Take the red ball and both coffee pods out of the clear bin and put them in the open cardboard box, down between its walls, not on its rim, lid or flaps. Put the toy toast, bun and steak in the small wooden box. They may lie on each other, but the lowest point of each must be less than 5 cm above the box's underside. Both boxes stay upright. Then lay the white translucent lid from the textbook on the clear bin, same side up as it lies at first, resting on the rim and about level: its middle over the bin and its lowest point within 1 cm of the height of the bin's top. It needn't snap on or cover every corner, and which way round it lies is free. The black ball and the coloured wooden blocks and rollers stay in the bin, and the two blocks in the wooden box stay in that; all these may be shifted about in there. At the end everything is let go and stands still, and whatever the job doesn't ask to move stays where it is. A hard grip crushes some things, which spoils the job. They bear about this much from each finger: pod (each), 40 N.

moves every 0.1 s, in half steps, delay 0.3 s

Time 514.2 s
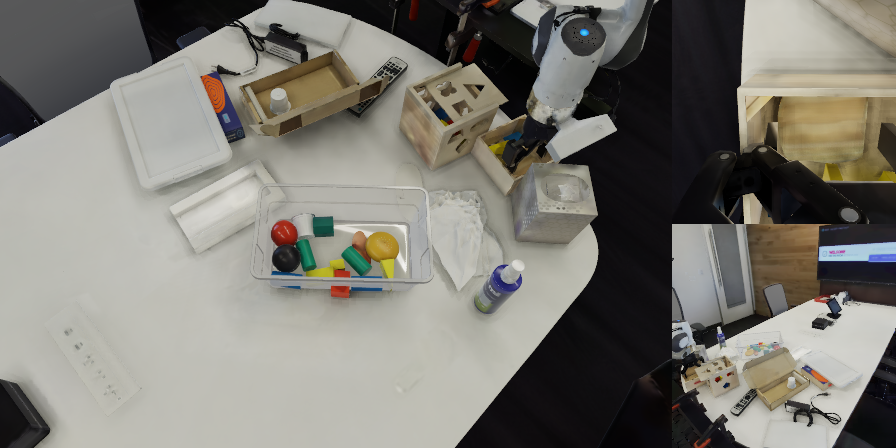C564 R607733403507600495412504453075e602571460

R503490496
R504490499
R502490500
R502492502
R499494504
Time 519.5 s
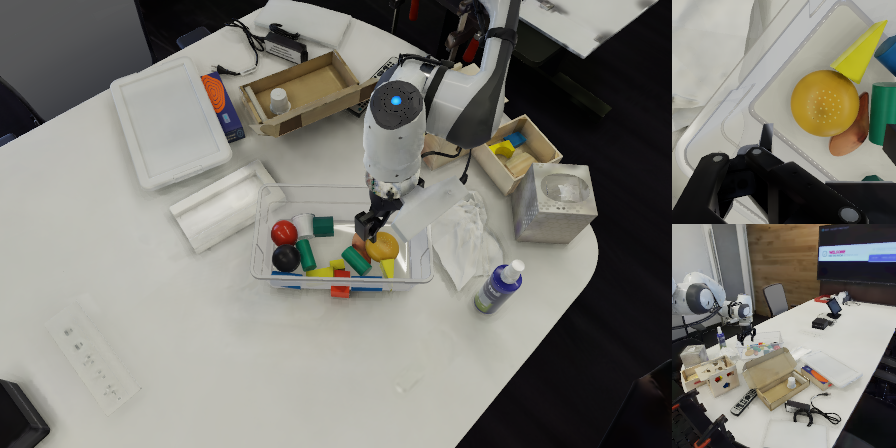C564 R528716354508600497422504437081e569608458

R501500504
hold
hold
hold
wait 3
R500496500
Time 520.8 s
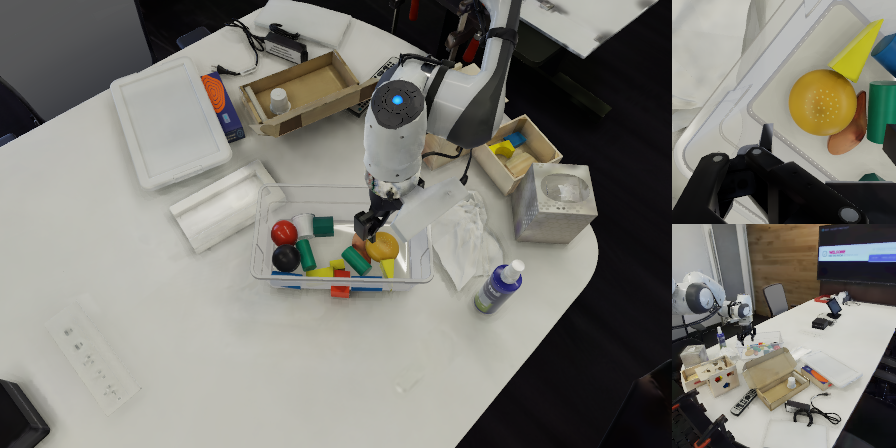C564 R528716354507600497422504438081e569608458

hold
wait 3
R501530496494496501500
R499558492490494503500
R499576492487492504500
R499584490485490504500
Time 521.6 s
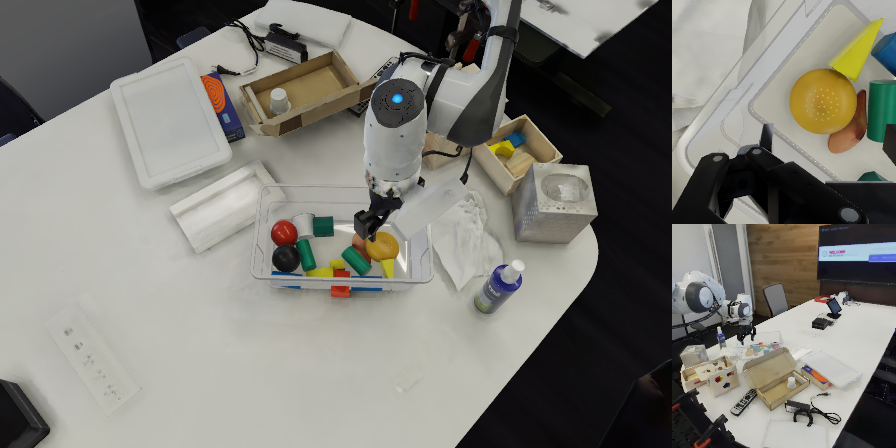C564 R528716354507600497421503438081e569607458

R498582488483492504500
R496574487483494504500
R495560489486496502500
R495548489488496500500
R497540490488496500500
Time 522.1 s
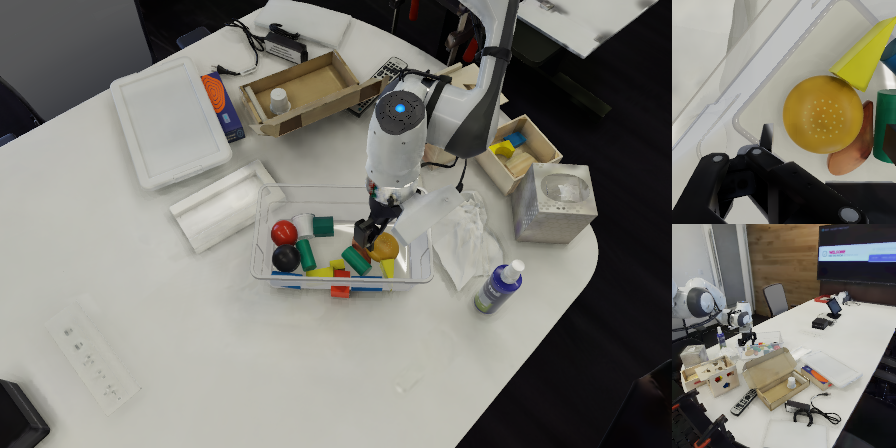C564 R527728353503599490423496437081e569611459

R498534488488496500500
R499526490492496499500
R499518492494496497500
R499512492494496497500
R499508490494496497500
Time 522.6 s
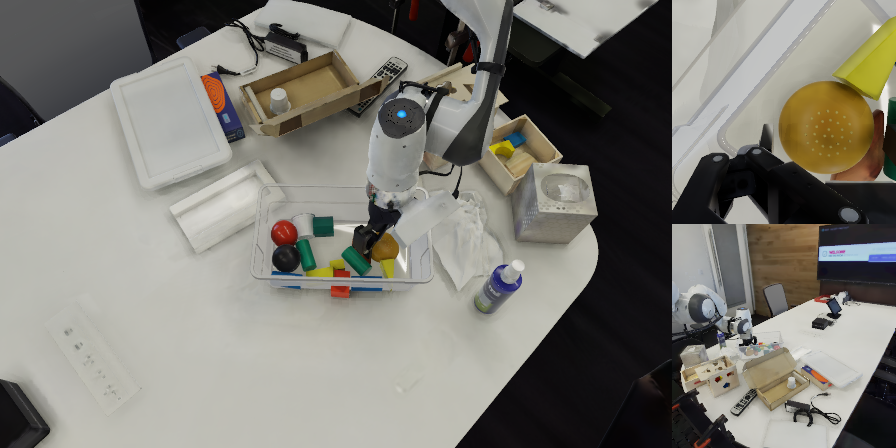C564 R527735353501599484423490437081e569616459

R499508492496496497500
R501510492
R499510492496498497460
R499508494496498497460
R501506494498500498460
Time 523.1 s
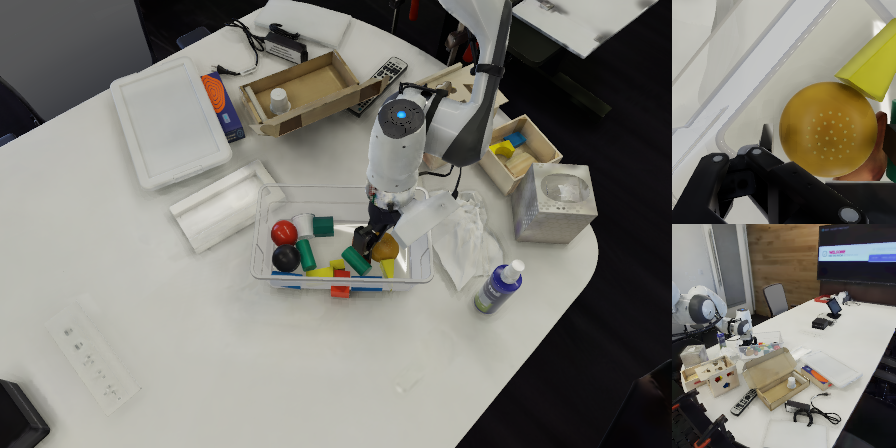C564 R527736353501599483424490436081e569617459

R501502496498500500460
R502502498500500500460
R504502501500500500460
R504502501
R504502501
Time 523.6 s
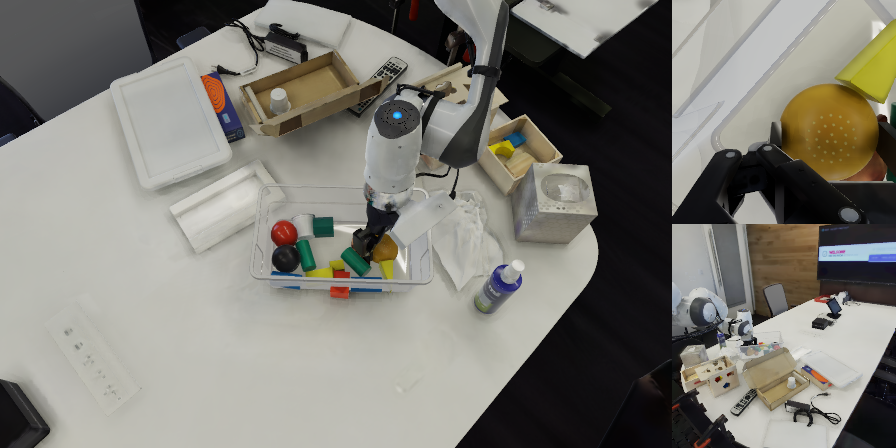C564 R526737352502598482424489436070e568618460

R504502501
R504502501
R504502501
R504502501
R504502501
R504502501
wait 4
R502480500
R502458500
R500422500
R496388501
R501348508506502499490
R505320519510504499490
R529316540514504500490
R547322565518508501490
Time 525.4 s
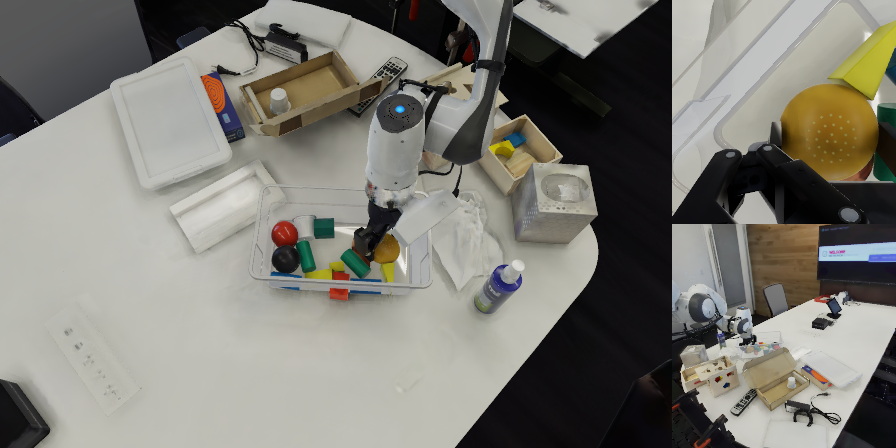C564 R526730349501598480424488436070e569613459

R572350591522510501490
R589372612524512501490
R607402628524514503490
R616422637525516506490
R627444647525516506490
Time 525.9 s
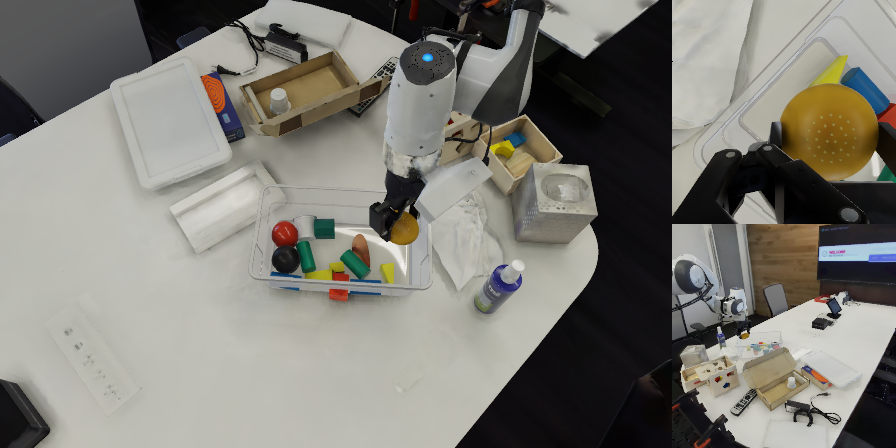C564 R532704348502598481425489435070e572590459

R631458648523516507490
R631462648523516509490
R627460643521516511490
R626454639520516513490
R624448635518514513490
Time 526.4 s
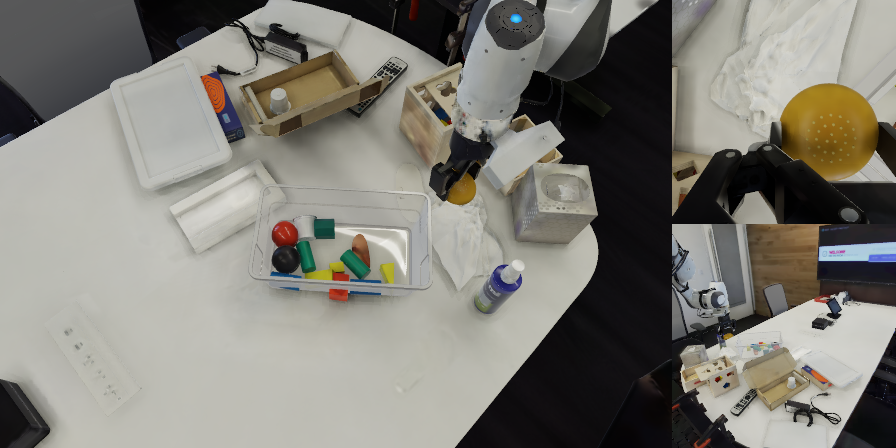C564 R560695366502600496421499439070e587565464

R625460633518514513490
R627474633519514511490
R610522622517514510490
R594564610517512510490
R552598578512512512490
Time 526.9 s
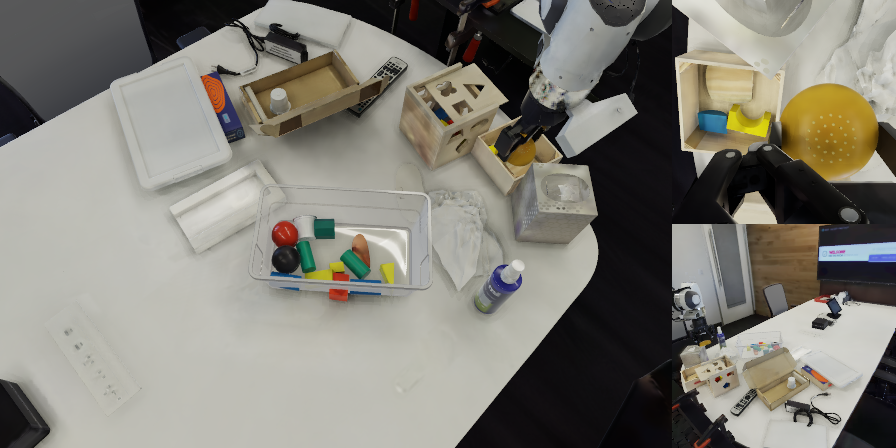C564 R590693386500600508417504444070e601554470

R522620544509510509490
R494620513505510509490e528578447
R480612495503508506490e524584447
R482594481497508506490
R485578476491504505490
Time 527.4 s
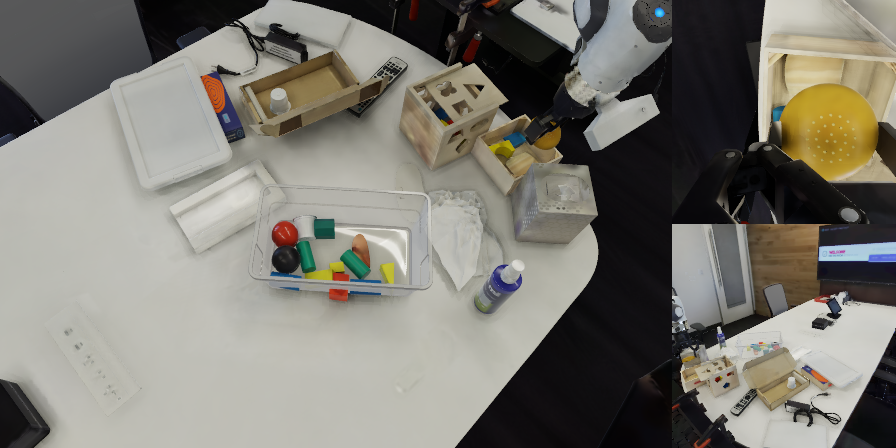C564 R607708404497598519415507448070e611556470

R487562476488500502490
R489550480488500502490
R490538482490500501490
R494530483490500501490
R496514483492500499490e511514495
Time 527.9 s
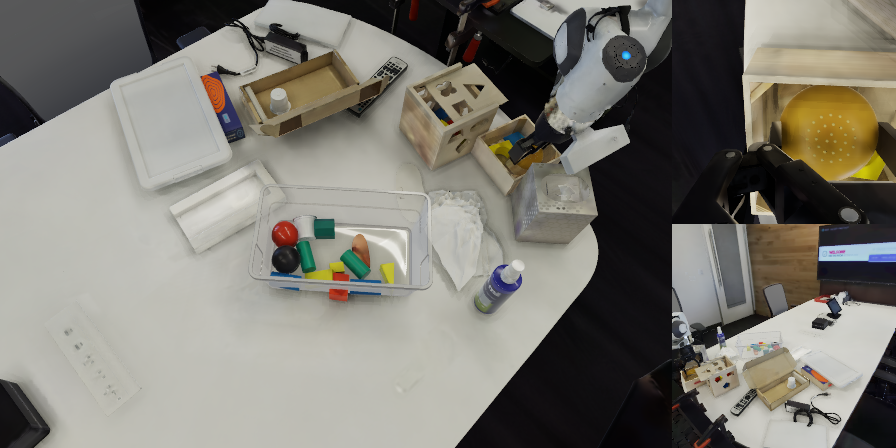C564 R606727404496598517413505451070e613569462

R498502484e510506499
R498494486
R494494487
R491494489497498504514
R489492490497498504507
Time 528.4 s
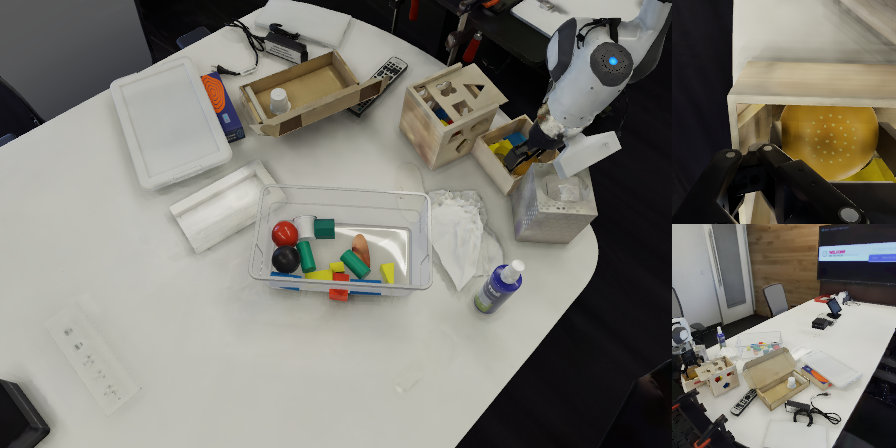C564 R606733403497599513413503451070e614573460

R491492491498498502507
R495494493
R496496497
R498496500
hold
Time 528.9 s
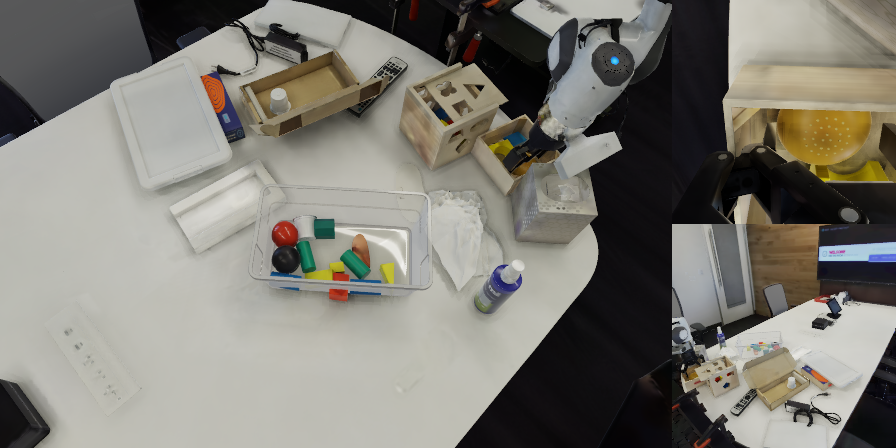C564 R605733402496599512413502451076e615574460

hold
hold
hold
hold
hold
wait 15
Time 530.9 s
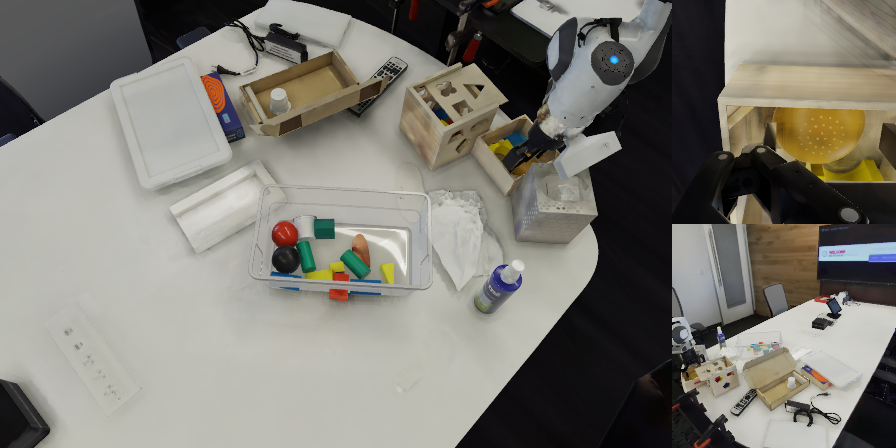C564 R605732402495599512413502450076e615573461

R508462503
R513422506
R496368497498504500500
R479328493498508500500
R423346471498512500500
R375380454496516499500
R343434442496518497493
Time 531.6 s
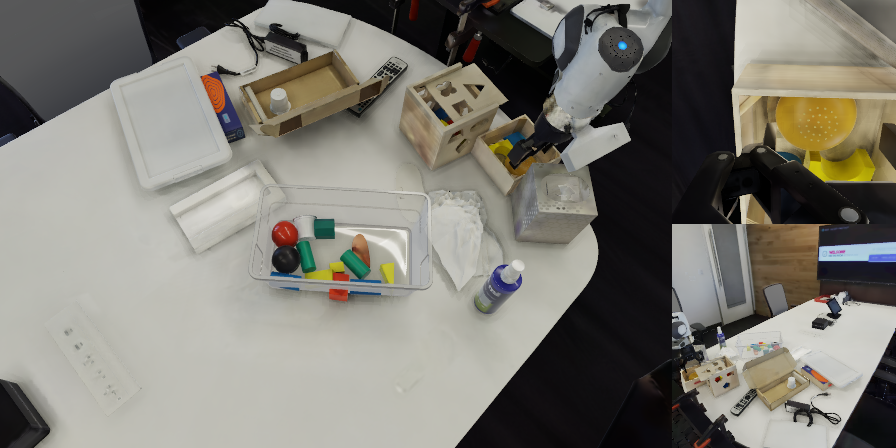C564 R605723400497599510413502451076e614567463

R330476432496520497493
R333496422495522495492
R343502411493522495500
R350502402493522495495
R355502399493520495500
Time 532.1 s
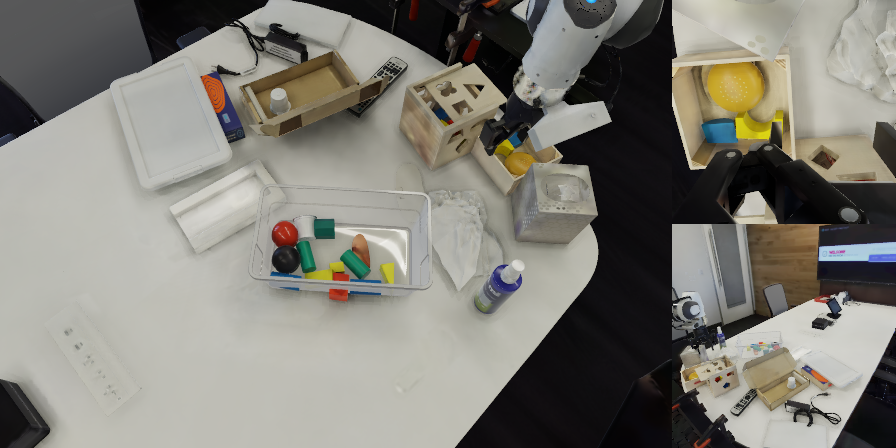C564 R582702391500600504408502461069e603556469

R357502397493520495495
R359502397493520495500
R368504403493518495495
R376508406495516495500
R393524414497512495500
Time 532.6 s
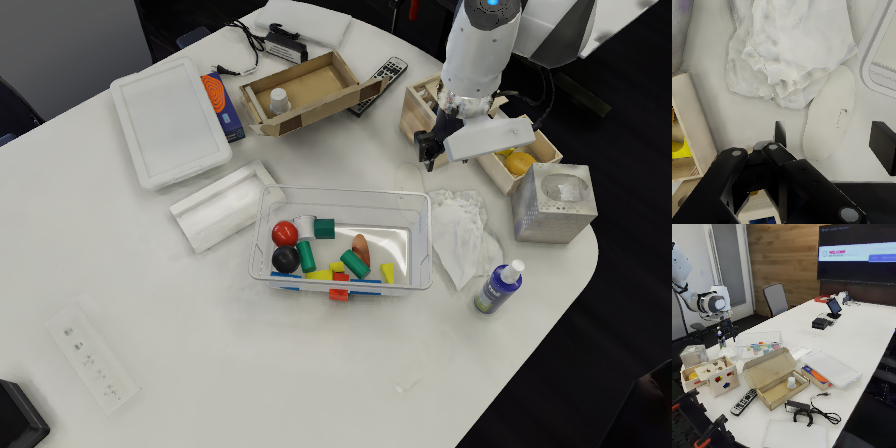C564 R551698377504600496403503475063e588562465

R404540418497510495500
R421564426499508496500
R433580432499506496500
R448596442
R459604448498504498500
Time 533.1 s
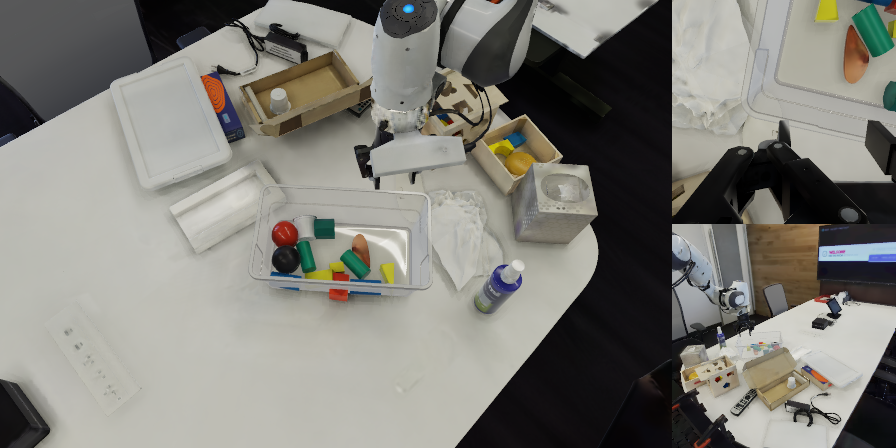C564 R527695365506599491401505486059e576575462

R472604456
R483602461
R498578469
R508554475
R515534480
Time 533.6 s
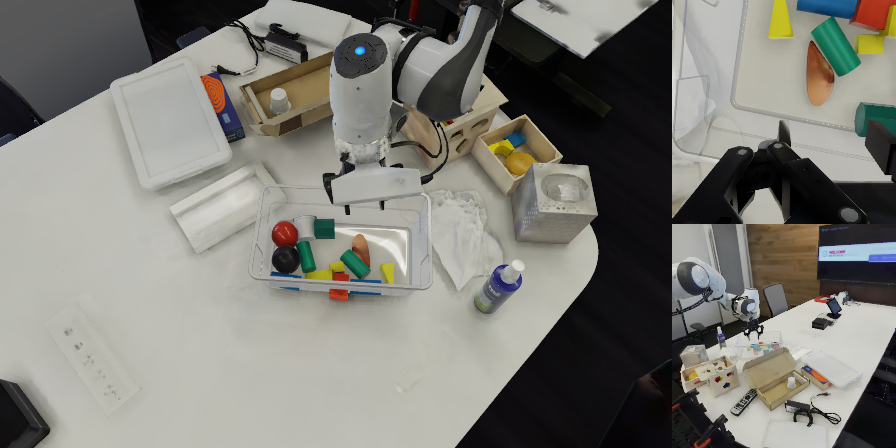C564 R516708358507599489401506488059e568594459

R518520484
R520516489
R519518493504504499500
R515518494
R511514493
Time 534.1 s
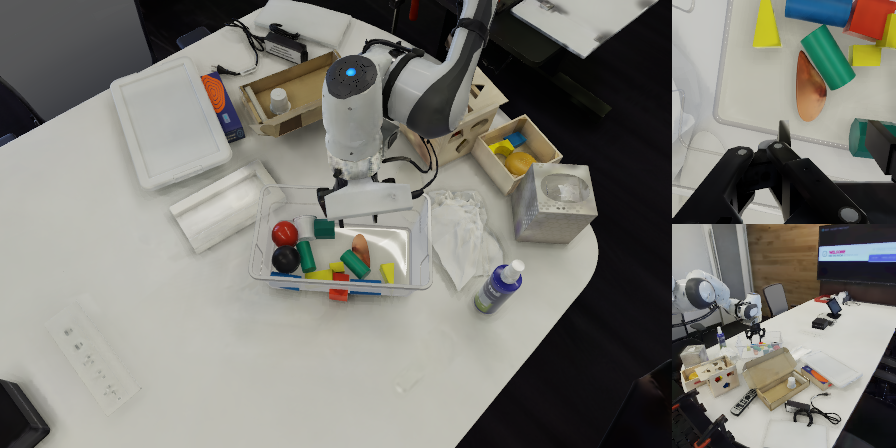C564 R514714356507599488401506487059e566606460

R507506495
R503498496
R498494500
R496492501
R495496505
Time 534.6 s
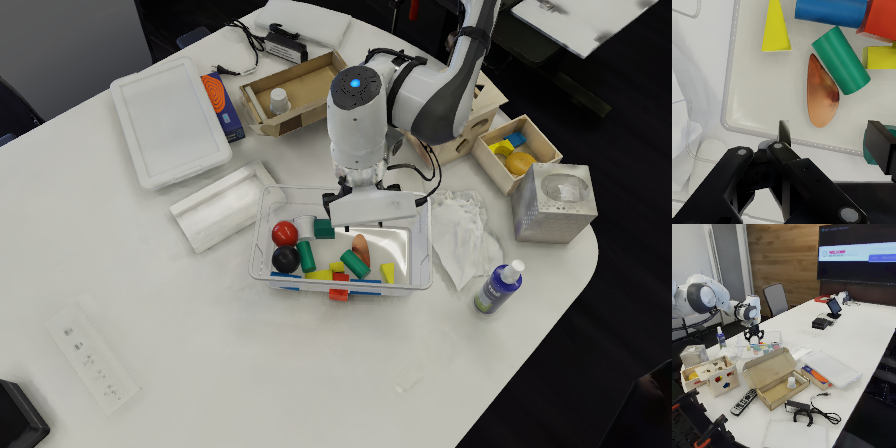C564 R516717355508599489401507489059e566609460

R495498507
R495498507
R497498506
R499500504
R501500504
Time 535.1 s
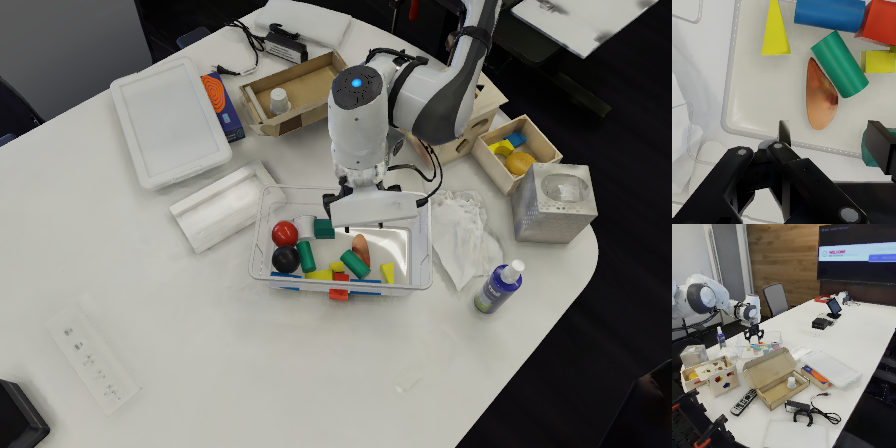C564 R516716354508599488401507489059e566610460

hold
hold
hold
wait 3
R500496500
R500496500
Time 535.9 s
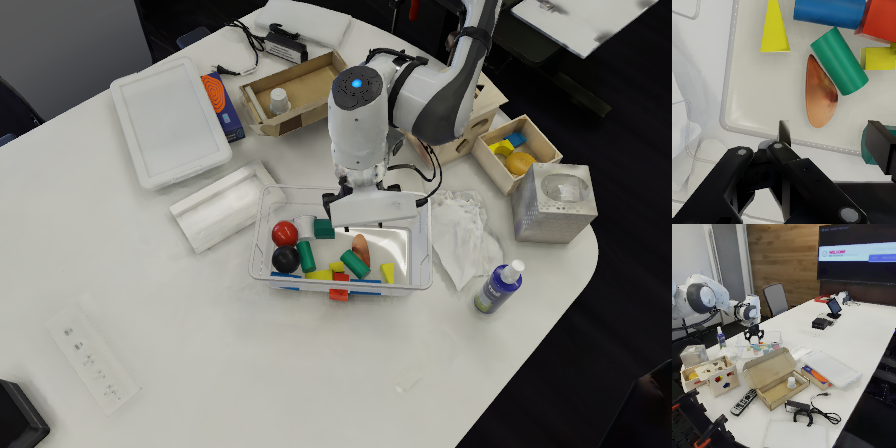C564 R516716355508599489401507489059e566610459

hold
hold
hold
hold
hold
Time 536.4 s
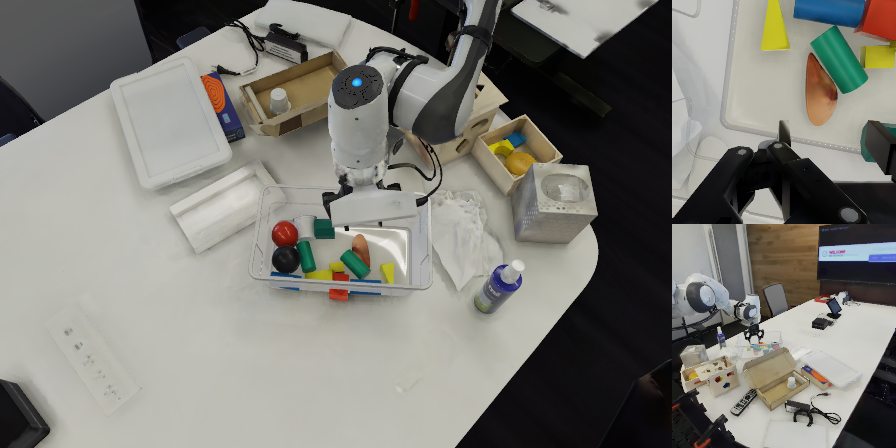C564 R516716355508599489401507489059e566609459

hold
R497528492494502503500
R494556485489504505500
R496576485485504506500
R498586486483504506500
R502584488483502504500
R504576488484502502500
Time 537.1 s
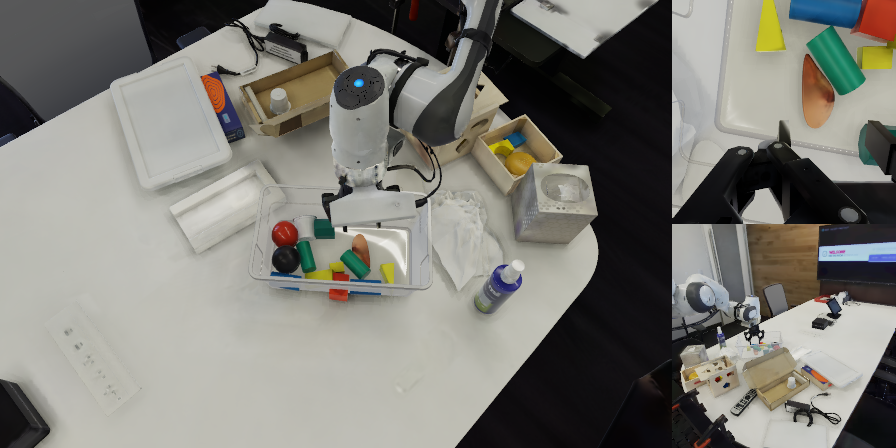C564 R515719355506599487401504489059e567610459

R504560486484500502500
R502548486486500500500
R502540486486500498500
R502534486486498498500
R502526486488498496500
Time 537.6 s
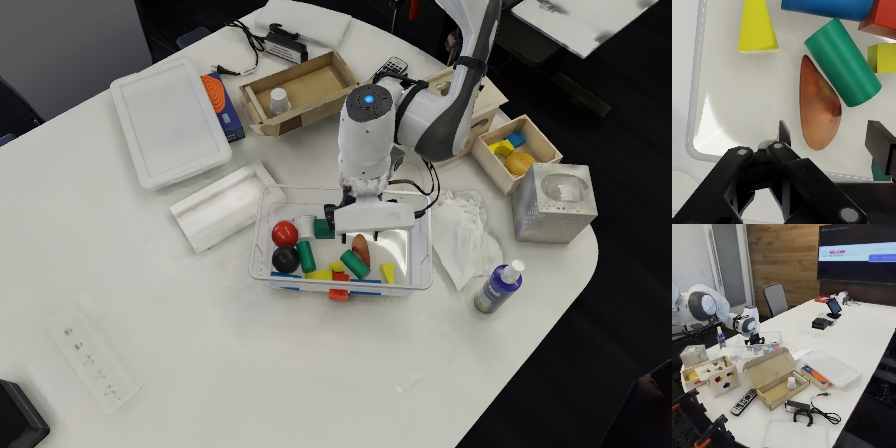C564 R515732355500598481400498491059e567616460

R504518488490498497500
R502512488491498495500
R502508486491498495500
R504508488493498495500
R504508488493498495500
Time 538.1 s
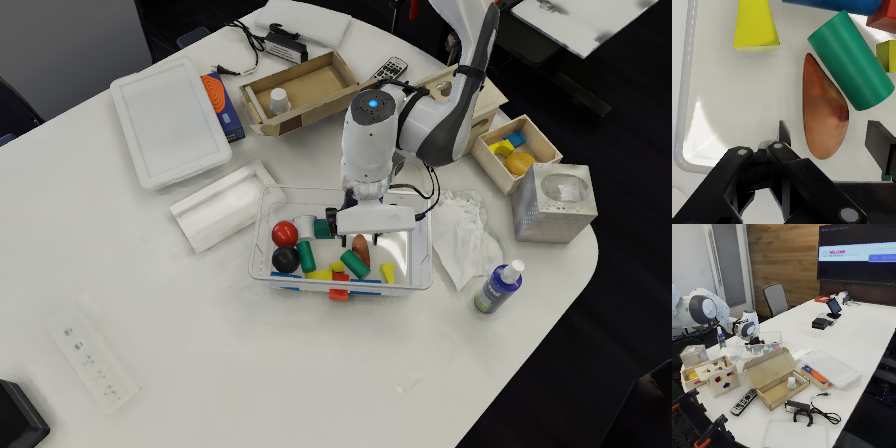C564 R514736355498598478400496491059e568619460

R501508490493500495460
R497506492494500497460
R495504493496500497460
R497502495498500500460
R501500496500500500461
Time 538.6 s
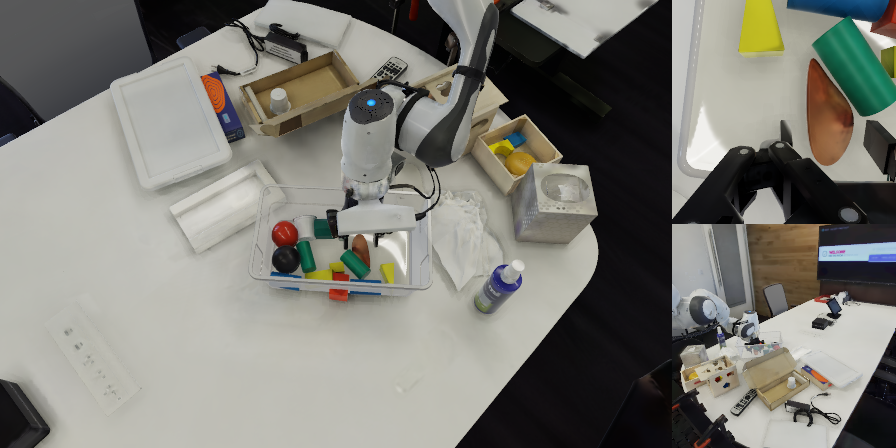C564 R515737354500597476400498491053e568620460

R502502500500500500467
R504502501502500500467
R504502503502500500467
R504502503
R503502505
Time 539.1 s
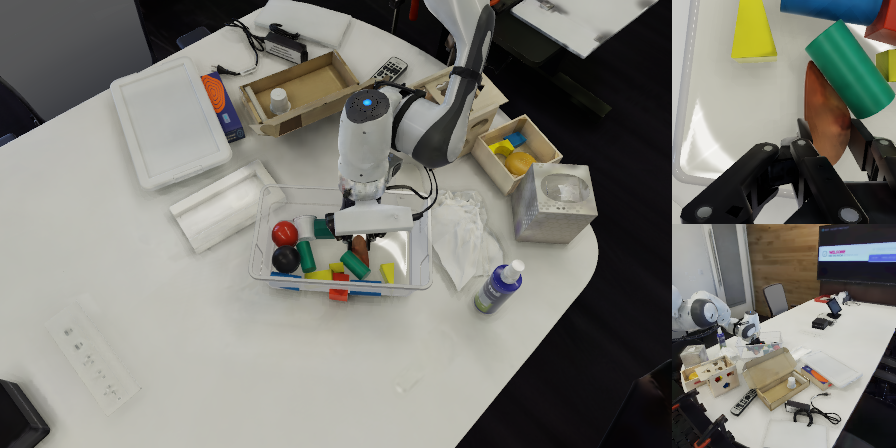C564 R514737353500597474400498491033e567622461

R503502505
R503502505
R503502505
R503502505
R503502505
R503502505
R501502504
R501502504
R501502504
R501502504
R501486504506500499490
R501470504509500495490
R501450504513500494490
R494430501513502496490
R486398496510502499490
R483374494506500501490
R492358503508494503490
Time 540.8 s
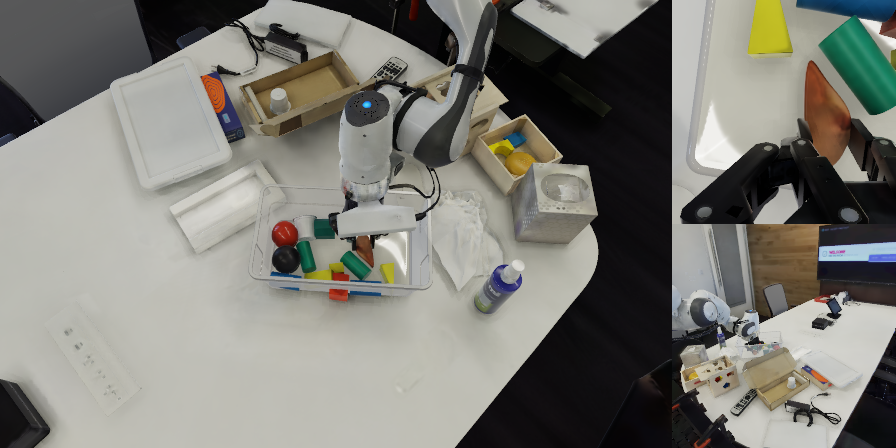C564 R517735354504598478401501489033e567620461

R501350518509490505490
R521358537509484505490
R537368552511480506490
R555388568511478506490
R568402580511476506490
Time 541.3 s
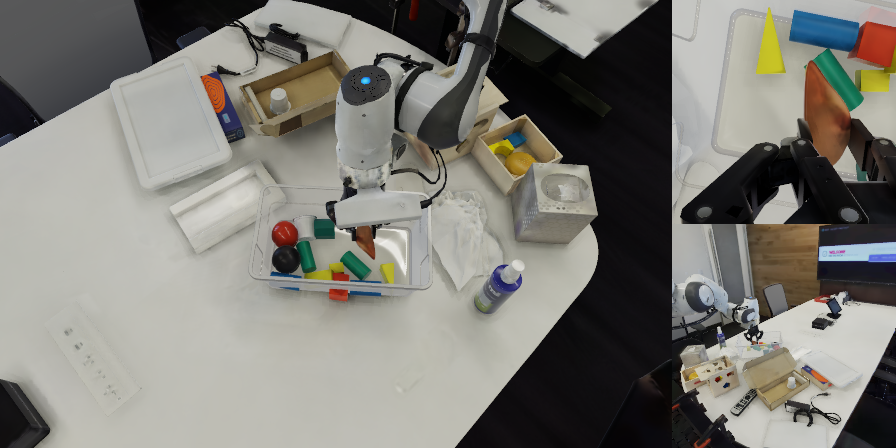C564 R516716351504598481401502487033e568606459

R580422590511474508490
R586436593509472509490
R595454600509468511490
R600466605509464511490
R612474611509460511490
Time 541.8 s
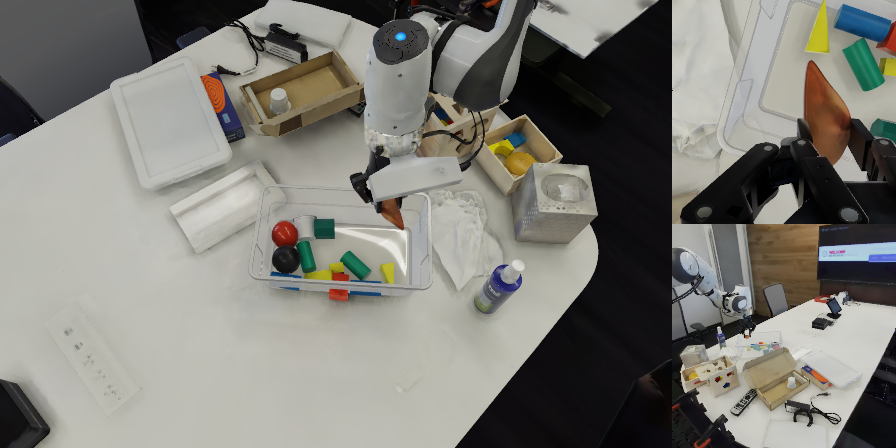C564 R528700358505599488403502474033e576582460

R617476613509456511490
R625476617508452513490
R629474615508450513490
R632472613506450513490
R630470611507450511490
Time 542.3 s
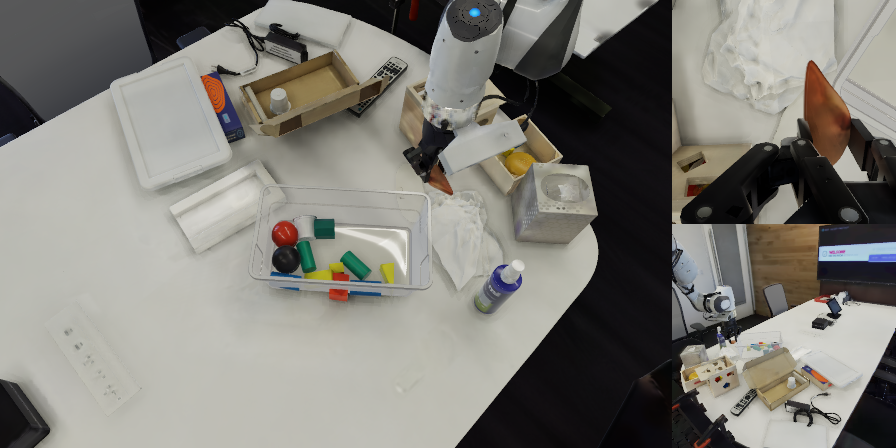C564 R548699374504600496410502456033e586566464

R626466609505450511490
R625462604505452511490
R627464603503454510490
R631468599501458508490
R608512580499466508490
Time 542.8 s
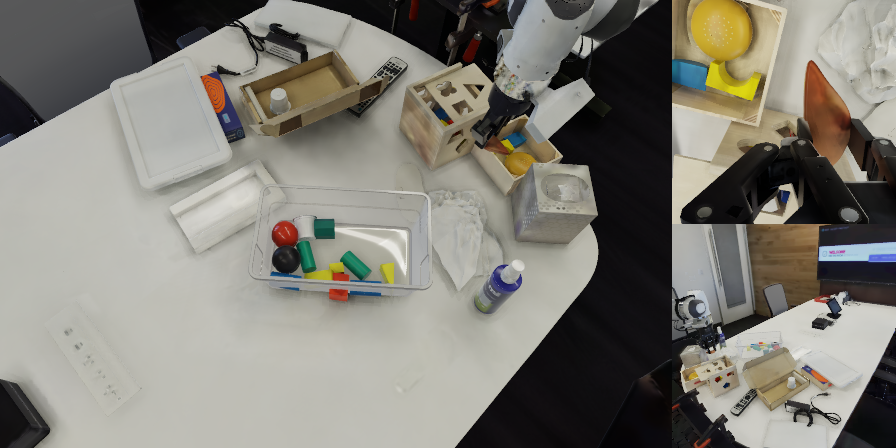C564 R579701397497600507429503430033e601552472

R583552558497472506490
R537580521495480505490
R507598491495486503490
R492596471490492503490
R492590458484494502490
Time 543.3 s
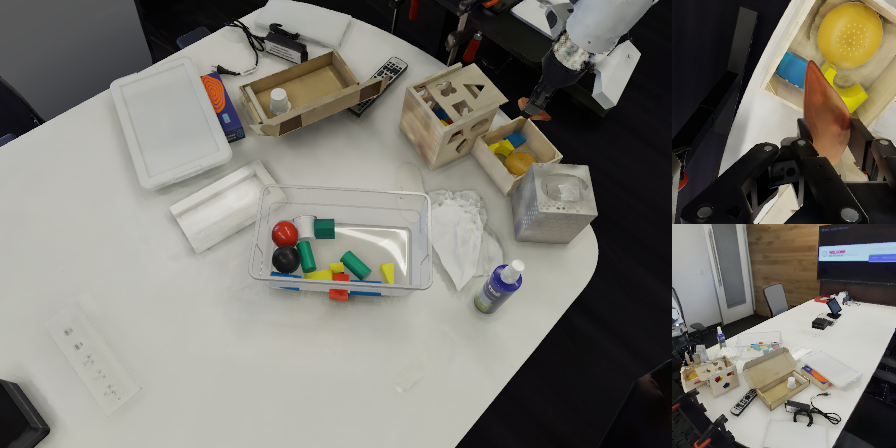C564 R602704417491599512447506415033e612547478

R496576453480494499490
R502564454480496499490
R504550454480498497490
R506540456480500497490
R500500500500500500490
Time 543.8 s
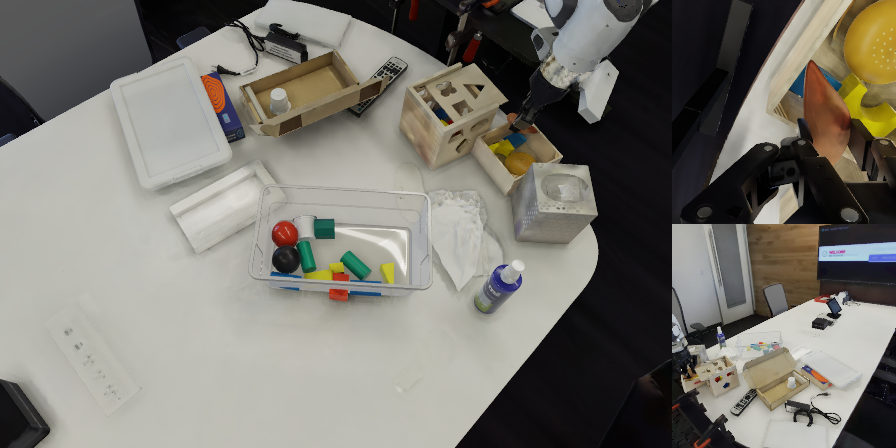C564 R601721420488599509451502413033e616557470

R500500500
hold
R501494490
R502492484
R503492482
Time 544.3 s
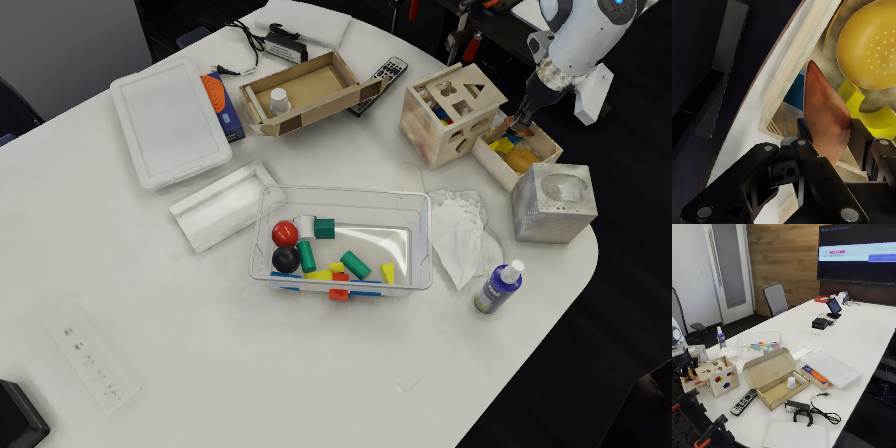C564 R601724421488599508452501413033e616559468

R503492482
R502492484
R502494486
R501494490
R501496496
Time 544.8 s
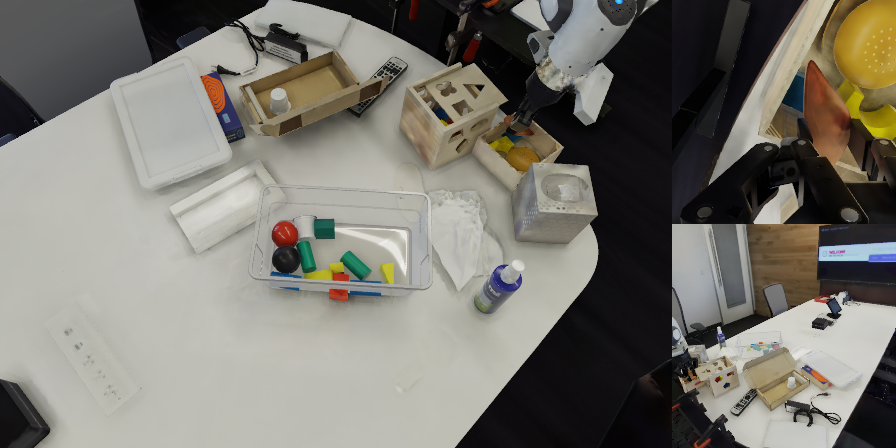C564 R601724421488599508452501413033e616559468

hold
hold
hold
R503498490494492499514
R509498481490484501510
